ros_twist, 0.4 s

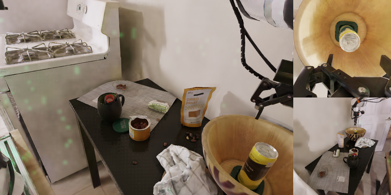R 561 -431 239, 3 2 -100, -15 99 2, 88. Camera 107 -428 508, 60 59 -54, 72 -70 4

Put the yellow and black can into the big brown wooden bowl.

twist: {linear: {x: -0.002, y: -0.002, z: -0.001}, angular: {x: 0.00, y: 0.01, z: 0.01}}
gripper: {position: 0.088}
